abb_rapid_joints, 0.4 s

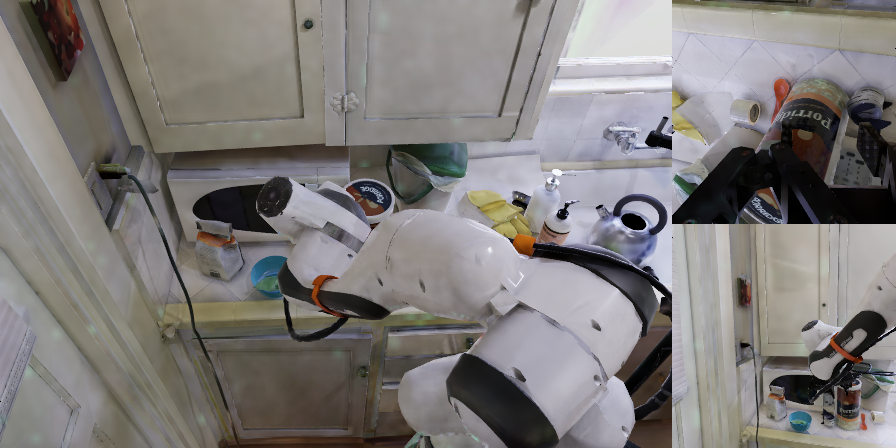R joints -32 -31 31 -154 -20 130 53, 383 -106 251, 2 -52 -86, 70 62 -36, 53. Camera -80 400 1077, 48 -49 -73, -71 -70 0
MoveAbsJ [-31.7,-31.2,31.0,-154.1,-20.5,130.0,53.1], vmax, fine, tool0;
g_MoveTo 52.7;

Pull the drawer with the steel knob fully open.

MoveAbsJ [-34.2,-24.6,35.5,-156.2,-23.1,126.7,57.5], vmax, fine, tool0;
g_MoveTo 52.1;
